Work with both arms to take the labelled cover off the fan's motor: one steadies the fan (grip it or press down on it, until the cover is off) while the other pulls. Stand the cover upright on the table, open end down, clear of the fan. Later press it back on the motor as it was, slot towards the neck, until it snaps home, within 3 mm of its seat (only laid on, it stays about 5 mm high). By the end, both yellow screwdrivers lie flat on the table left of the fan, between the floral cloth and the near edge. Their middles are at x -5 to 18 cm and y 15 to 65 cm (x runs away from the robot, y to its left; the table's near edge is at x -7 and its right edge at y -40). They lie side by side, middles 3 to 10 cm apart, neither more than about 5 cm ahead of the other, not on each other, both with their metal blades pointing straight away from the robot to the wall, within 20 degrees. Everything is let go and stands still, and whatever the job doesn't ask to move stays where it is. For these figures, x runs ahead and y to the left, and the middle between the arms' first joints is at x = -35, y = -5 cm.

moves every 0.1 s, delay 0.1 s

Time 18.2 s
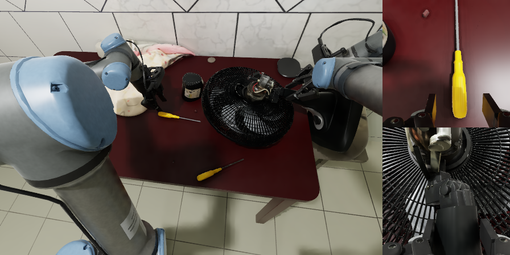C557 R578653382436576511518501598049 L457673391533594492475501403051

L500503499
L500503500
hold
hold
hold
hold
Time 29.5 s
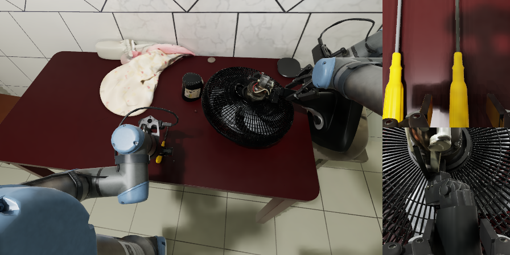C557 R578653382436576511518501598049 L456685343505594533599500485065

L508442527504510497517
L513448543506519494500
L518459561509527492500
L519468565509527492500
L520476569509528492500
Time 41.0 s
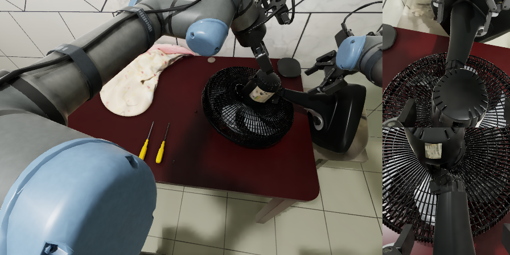C557 R588641380436576511518501598088 L551615382552585507508504400088

hold
hold
hold
hold
hold
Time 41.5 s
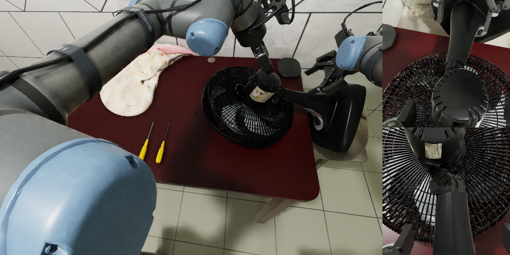C557 R588641380436576511518501598088 L551615382552585507508504400088

done
